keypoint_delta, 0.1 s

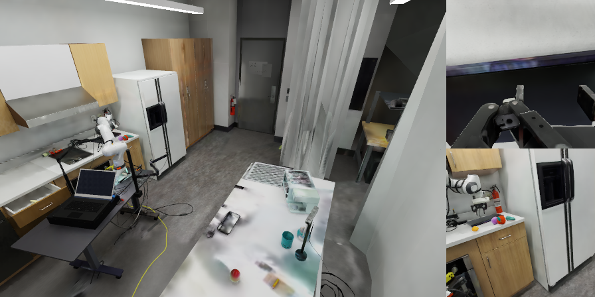R -1639 1240 2714, -31 94 12, -42 -2 -91, 63. Camera 1543, 0 48 88, 100 0 0

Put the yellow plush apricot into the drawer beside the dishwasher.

R513481466524509511497502468
